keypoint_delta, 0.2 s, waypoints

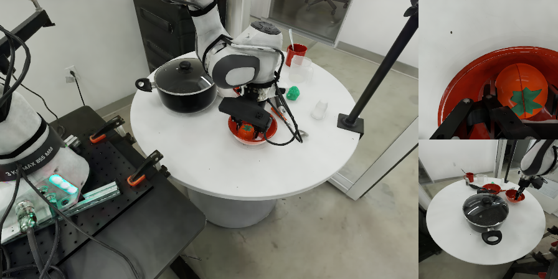R 111 540 495, -2 100 -1, -84 -2 54, 52. Camera 574, -2 76 66, 100 3 0

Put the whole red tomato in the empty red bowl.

R504510501517499493494501508
